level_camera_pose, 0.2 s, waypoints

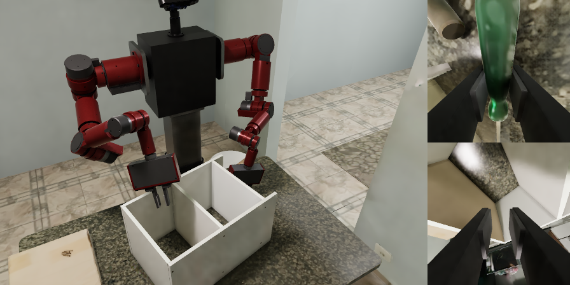R -165 748 754, 22 89 -39, 98 -20 9, 21. L 116 1012 1082, -19 98 -1, 94 19 30, 22. Camera 1039, 0 56 83, 100 0 0
R459687439522589461598480509021 L529753520481598499594519530022

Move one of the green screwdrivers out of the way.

R459687439522589461598480509020 L528754521480598500593519530000
